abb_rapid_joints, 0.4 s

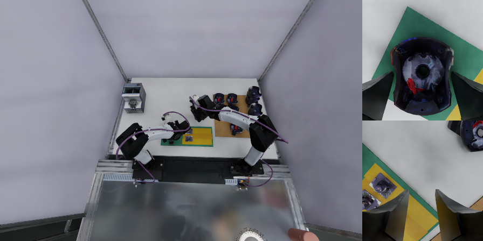R joints 43 100 70 -21 -1 -1, 314 -7 102, 44 44 -78, 70 -71 -1, 41. L joints -51 85 40 -38 -39 -79, 209 177 32, 55 34 -77, 50 -86 -2, 87. Camera -182 57 966, 47 5 -88, 4 -100 -3
T_ROB_R: MoveAbsJ [43.2,100.1,70.0,-21.4,-1.2,-0.7], vmax, fine, tool0;
T_ROB_R: g_MoveTo 40.5;
T_ROB_L: MoveAbsJ [-51.3,85.3,40.5,-38.4,-39.1,-78.6], vmax, fine, tool0;
T_ROB_L: g_MoveTo 86.7;

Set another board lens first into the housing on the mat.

T_ROB_R: g_MoveTo 40.0;
T_ROB_L: MoveAbsJ [-51.2,85.4,41.3,-39.3,-38.8,-78.6], vmax, fine, tool0;
T_ROB_L: g_MoveTo 87.6;
